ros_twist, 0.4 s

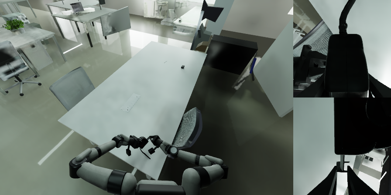R 419 31 157, 59 68 -43, 15 44 89, 14. L 369 110 174, 28 -71 -64, 65 63 -42, 42. Camera -58 60 1185, 68 2 -74, 4 -100 1

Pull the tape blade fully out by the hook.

right_twist: {linear: {x: -0.001, y: 0.001, z: -0.001}, angular: {x: 0.00, y: -0.01, z: -0.01}}
right_gripper: {position: 0.000}
left_twist: {linear: {x: 0.000, y: 0.000, z: 0.000}, angular: {x: 0.00, y: 0.00, z: 0.00}}
left_gripper: {position: 0.000}
